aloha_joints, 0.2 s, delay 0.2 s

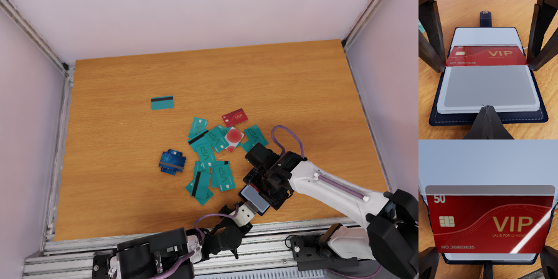R joints 39 89 50 -50 -9 87, 176 -130 34, -10 13 -99, -75 -67 -1, 84. L joints -80 115 30 58 -27 -14, 142 -88 16, 57 -70 -42, -77 -63 1, 0. Camera 68 32 864, 34 -1 -94, -9 -100 -2
[-1.405, 2.013, 0.517, 1.010, -0.469, -0.243, 0.00, 0.672, 1.559, 0.865, -0.867, -0.155, 1.514, 0.90]

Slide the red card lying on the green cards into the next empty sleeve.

[-1.395, 2.034, 0.524, 0.985, -0.448, -0.244, 0.00, 0.665, 1.563, 0.872, -0.874, -0.138, 1.507, 0.87]
